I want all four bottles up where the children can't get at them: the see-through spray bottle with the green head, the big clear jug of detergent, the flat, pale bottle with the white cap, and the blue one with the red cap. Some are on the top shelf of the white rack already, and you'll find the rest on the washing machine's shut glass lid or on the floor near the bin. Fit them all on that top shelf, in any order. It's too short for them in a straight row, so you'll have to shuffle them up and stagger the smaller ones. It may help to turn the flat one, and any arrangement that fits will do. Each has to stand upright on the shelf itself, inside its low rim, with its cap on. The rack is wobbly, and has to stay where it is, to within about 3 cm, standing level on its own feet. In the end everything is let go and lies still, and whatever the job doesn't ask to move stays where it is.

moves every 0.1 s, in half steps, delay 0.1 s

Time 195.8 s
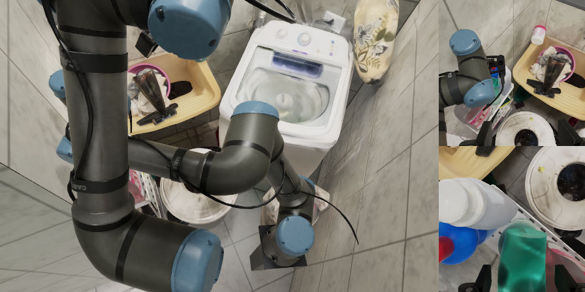C561 R395700367497600509589506455066 L463591359449580532553500585068

R502426496
R504402496
R512388505
R517396513
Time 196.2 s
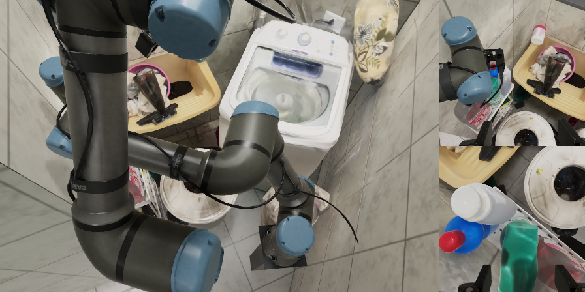C561 R395685366497600509589506455066 L463591359449580532553500585068

R519416519
R515430519
R511454513
R507466510
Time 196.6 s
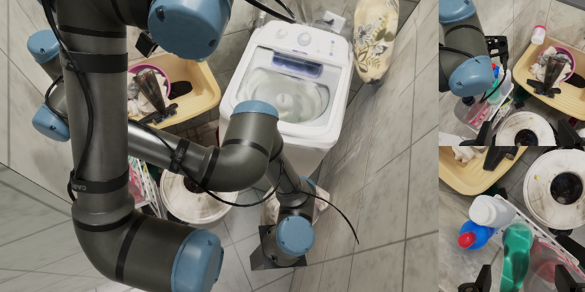C561 R398672369497600509589507455066 L463591359449580532553500585068

R504486504
R500494502
hold
hold
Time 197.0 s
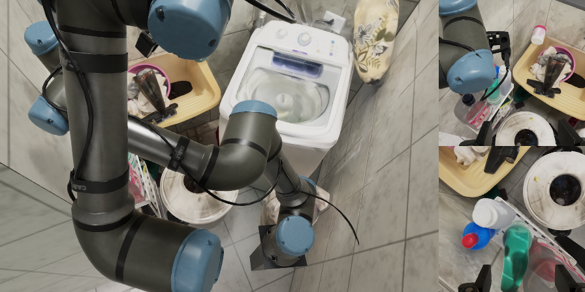C561 R399669370497600509589507455066 L463591359449580532553500585068

hold
hold
hold
hold
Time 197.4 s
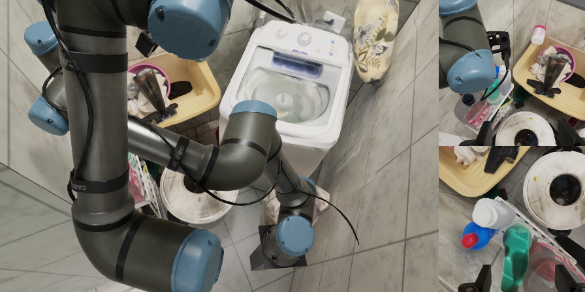C561 R399669370497600509589506455066 L463591359449580532553500585068

hold
hold
hold
hold
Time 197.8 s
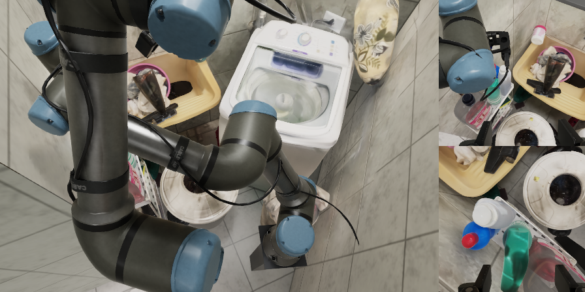C561 R399669370497600509589506455066 L463591359449580532553500585068

hold
hold
hold
hold
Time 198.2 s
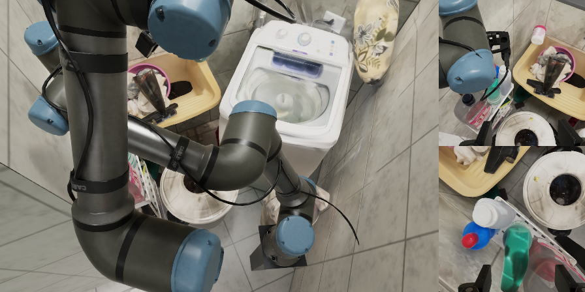C561 R399669370497600509589506455066 L463591359449580532553500585068

done
